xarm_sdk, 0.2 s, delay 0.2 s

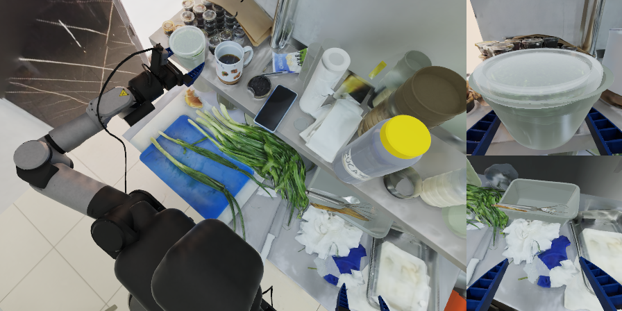R 239 -422 230, 75 29 -60, 35 -93 -1, 102. L 488 456 361, 99 -10 -7, -10 -99 0, 102. Camera 139 -13 1014, 24 19 -95, 63 -78 0
right.set_servo_cartesian([239.0, -421.5, 230.3, -178.7, -53.5, 19.8])
right.set_gripper_position(850)
left.set_servo_cartesian([487.9, 455.6, 361.2, 179.9, -85.9, -5.8])
left.set_gripper_position(850)

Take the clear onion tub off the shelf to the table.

left.set_servo_cartesian([488.0, 456.0, 360.8, 178.5, -85.8, -4.3])
left.set_gripper_position(518)
